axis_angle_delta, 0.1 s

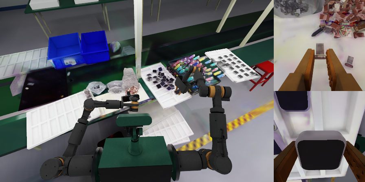R 593 -418 84, -4 11 -99, -95 -32 0, 47. L 566 56 62, 61 24 -76, 22 -97 -12, 12. Camera -97 -4 1001, 62 -2 -79, -4 -100 0

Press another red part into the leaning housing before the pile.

right position: -0.4 0.4 0.9; rotation: -0.24 0.20 -0.95 2.1; gripper: 3.5
left position: -0.3 -0.1 1.0; rotation: 0.25 -0.06 -0.97 8.3; gripper: 0.0
